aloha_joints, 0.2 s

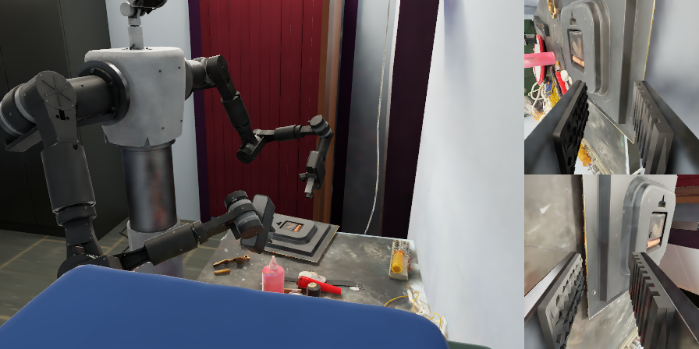R joints -62 68 51 -97 69 72 -138, 444 -58 100, 4 73 -68, 3 68 73, 26. L joints -102 -66 105 -101 -79 87 159, 473 308 96, -3 -81 -58, 3 58 -81, 26. Camera 799 -1082 685, -32 88 -34, 94 35 0
[-1.786, -1.151, 1.830, -1.763, -1.371, 1.512, 2.766, 0.33, -1.077, 1.193, 0.888, -1.687, 1.198, 1.257, -2.404, 0.32]

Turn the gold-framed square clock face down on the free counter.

done
